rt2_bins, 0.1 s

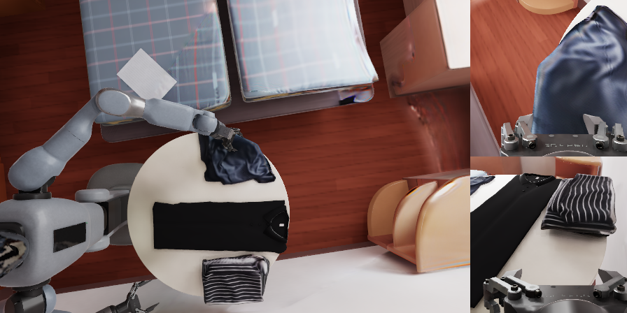R 296 -322 124, 77 23 -59, 28 -96 -1, 103. L 691 341 16, 46 -21 -86, -43 -90 -1, 71. Camera 687 196 1389, -1 6 -100, 100 -3 -2

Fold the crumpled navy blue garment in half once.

0 128 128 128 128 128 128 0 129 128 129 127 127 128 81
